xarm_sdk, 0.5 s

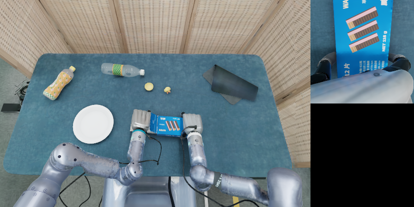R 403 -149 39, 0 24 -97, 100 -1 0, 88, tips 5 74 138, -2 150 142, -12 76 84, -30 80 77, -49 79 77. L 405 32 30, 0 -24 -97, 100 -2 0, 74, tips 7 77 130, 18 141 142, 24 86 75, 38 85 65, 53 88 52. Camera 197 -29 835, 37 2 -93, 6 -100 0
right.set_servo_cartesian([402.7, -148.7, 38.7, 180.0, -13.6, 89.5])
right.set_gripper_position(752)
right.move_thumb(5.1, 74.2, 138.0)
right.move_index(-2.3, 149.6, 142.2)
right.move_middle(-12.2, 76.5, 84.1)
right.move_ring(-29.7, 80.2, 76.6)
right.move_little(-49.5, 79.2, 77.4)
left.set_servo_cartesian([405.5, 32.3, 29.9, -179.9, 14.0, 89.1])
left.set_gripper_position(619)
left.move_thumb(6.8, 76.7, 129.8)
left.move_index(17.6, 141.2, 141.8)
left.move_middle(23.8, 86.0, 75.0)
left.move_ring(38.5, 85.1, 64.7)
left.move_little(52.5, 87.6, 52.2)

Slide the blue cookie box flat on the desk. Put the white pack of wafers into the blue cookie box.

right.set_servo_cartesian([402.8, -148.5, 38.8, 180.0, -13.7, 89.5])
right.set_gripper_position(638)
right.move_thumb(5.1, 73.8, 138.3)
right.move_index(-2.3, 149.5, 142.3)
left.set_servo_cartesian([404.9, 31.7, 29.1, -179.9, 14.0, 89.2])
left.set_gripper_position(840)
left.move_thumb(7.2, 67.5, 135.5)
left.move_index(14.9, 150.3, 141.3)
